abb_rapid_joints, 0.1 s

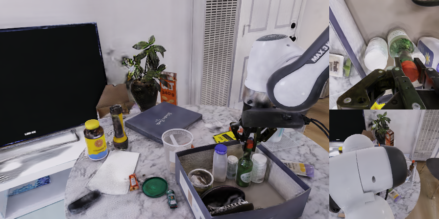R joints 11 10 -9 -141 -4 155 55, 496 6 160, 4 -6 -100, 77 64 -1, 25. Camera 261 595 596, 65 -61 -45, -70 -72 -3
MoveAbsJ [11.0,10.0,-9.3,-140.5,-4.1,154.5,55.2], vmax, fine, tool0;
g_MoveTo 24.9;

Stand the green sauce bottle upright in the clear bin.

MoveAbsJ [11.2,7.4,-9.7,-140.5,-4.9,151.9,56.0], vmax, fine, tool0;
g_MoveTo 13.3;
